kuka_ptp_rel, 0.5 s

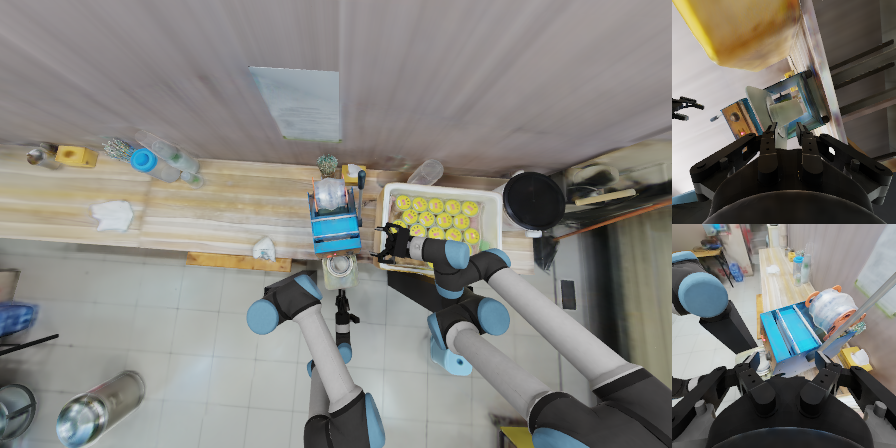R joints -160 -101 146 -166 -53 -45, 265 -2 492, 18 71 -69, 97 -25 0, 85. L joints -330 -19 117 -97 -61 -67, 17 115 123, 100 2 1, 1 40 -92, 30. Camera 215 137 1280, 15 1 -99, 0 -100 -1

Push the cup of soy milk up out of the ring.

R: PTP_REL {A1 4.80, A2 2.50, A3 2.92, A4 -9.49, A5 -5.27, A6 8.41}
L: PTP_REL {A1 -0.81, A2 3.13, A3 0.80, A4 -3.07, A5 1.29, A6 9.68}
L: GRIP(30.0)
